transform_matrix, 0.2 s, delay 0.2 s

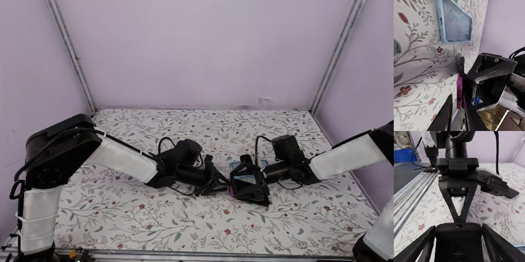R 227 -107 84, -6 92 -38, 100 6 -1, 74. L 227 -76 72, 7 -87 -49, 6 -49 87, 22. Camera -178 3 643, 76 2 -64, 2 -100 -1
right matrix: -0.017 0.998 -0.061 0.227 0.376 0.063 0.925 -0.107 0.927 -0.007 -0.376 0.084; gripper: 0.074
left matrix: 0.995 0.060 0.073 0.227 0.093 -0.490 -0.867 -0.076 -0.017 0.869 -0.494 0.072; gripper: 0.022

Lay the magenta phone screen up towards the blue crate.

right matrix: -0.017 0.998 -0.062 0.227 0.375 0.064 0.925 -0.107 0.927 -0.007 -0.375 0.084; gripper: 0.034
left matrix: 0.996 0.059 0.065 0.228 0.086 -0.496 -0.864 -0.085 -0.018 0.866 -0.500 0.067; gripper: 0.016
